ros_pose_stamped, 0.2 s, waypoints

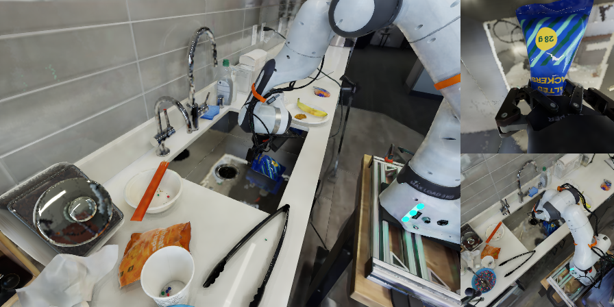R 521 -130 41, 9 2 -100, 11 99 3, 83. Camera 272 637 677, 35 -72 -60, -88 -48 6
pose: {position: {x: 0.5214, y: -0.1297, z: 0.0406}, orientation: {x: 0.054, y: 0.998, z: 0.014, w: 0.042}}
gripper: {position: 0.0834}

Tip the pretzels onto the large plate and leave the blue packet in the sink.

pose: {position: {x: 0.5191, y: -0.1349, z: 0.0306}, orientation: {x: 0.038, y: 0.998, z: 0.008, w: 0.042}}
